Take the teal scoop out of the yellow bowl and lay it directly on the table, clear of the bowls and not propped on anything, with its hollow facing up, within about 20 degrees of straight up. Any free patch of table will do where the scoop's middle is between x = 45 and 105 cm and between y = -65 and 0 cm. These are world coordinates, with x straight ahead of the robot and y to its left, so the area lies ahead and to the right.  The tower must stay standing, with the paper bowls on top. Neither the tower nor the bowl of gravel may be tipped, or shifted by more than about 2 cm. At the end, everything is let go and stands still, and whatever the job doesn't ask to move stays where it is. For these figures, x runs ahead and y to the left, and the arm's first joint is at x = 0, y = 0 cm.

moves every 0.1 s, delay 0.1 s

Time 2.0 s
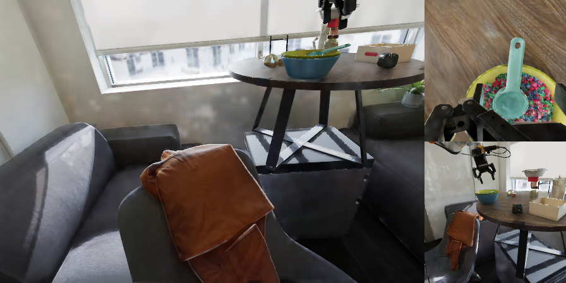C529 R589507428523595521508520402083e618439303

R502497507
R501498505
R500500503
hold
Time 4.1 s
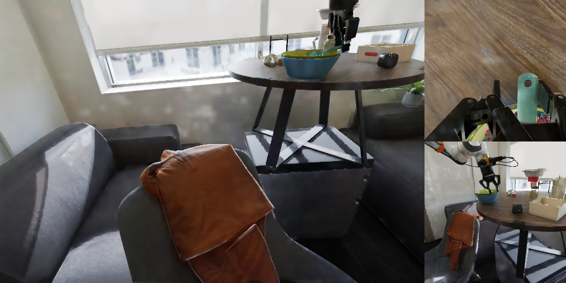C529 R601522433527594519496520402046e618440307

R501505493501503500494
R501505493501502500494
R501505494501502500460
R500504493500502501460
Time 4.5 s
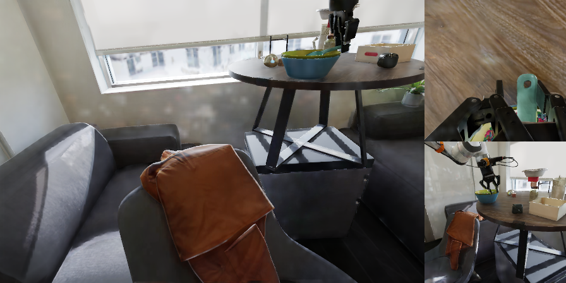C529 R601522433527594519496521402039e618440307

R500503493500502501463
R500501494500502501474
R500494494500502501479
R501488494500502501479
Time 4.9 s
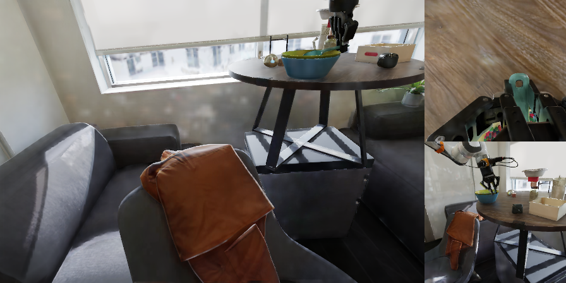C529 R601523432527594519495521402022e618440307

R505474496500507504479
R510461498500511507490
R514457500499513508490
R516459501498513509490
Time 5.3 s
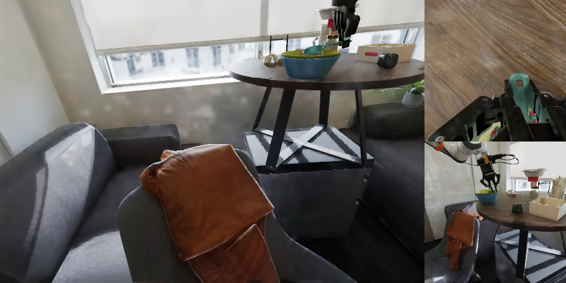C529 R603518433526595519488523403022e619440306

R510472500498509507490
R503485498497506505490
R497494497497503503490
R494497496497502502490
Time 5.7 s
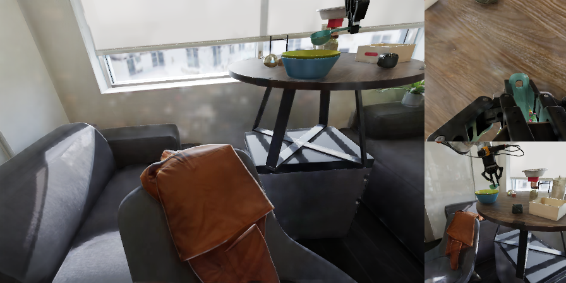C529 R608510434523596518479523405022e621439306

R494497496497501502490
R494497496497501502490
R494497498
R495498500
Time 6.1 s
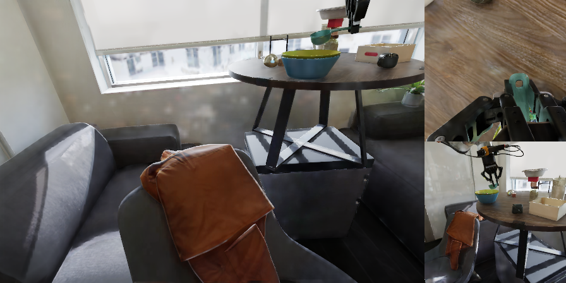C529 R607510433522596516477521405022e621439306

R497499501
R499501502
R500502502
hold
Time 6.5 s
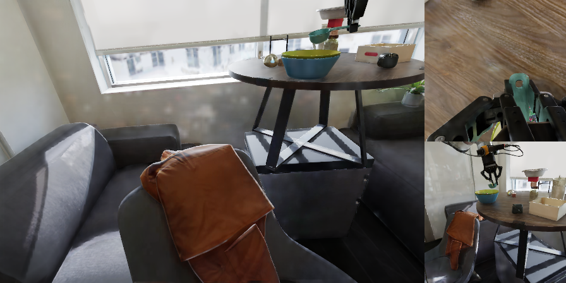C529 R606509433521597515477520405022e621440306

hold
hold
R501499500
R501499500
R501499499
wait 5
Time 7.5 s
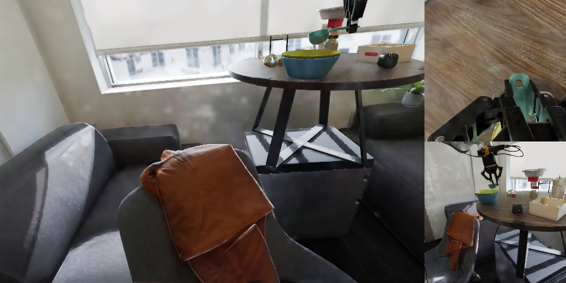C529 R606509433521597515477520405022e620440307

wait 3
R503501500500505503490
R505503501500511506490
R511505505499520510490
R515506510499527513490
R519516513499532514490
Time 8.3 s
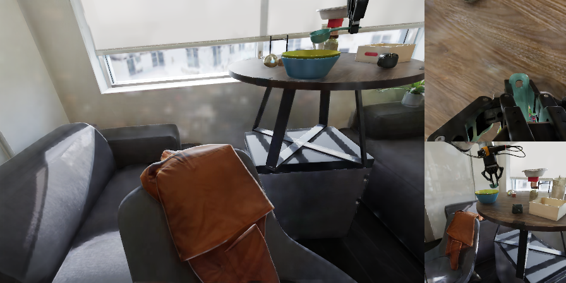C529 R608510433516598512467517407022e621440307

R520526517498534515490
R518544515498534514490
R516557514498534514490
R511562511499527510490
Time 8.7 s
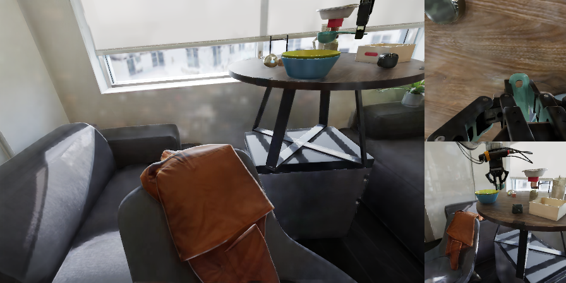C529 R615516435502600507438507422022e623442311

R508563506500520507490
R504553502501512504490
R500542500501508502490
R499528499501505501490
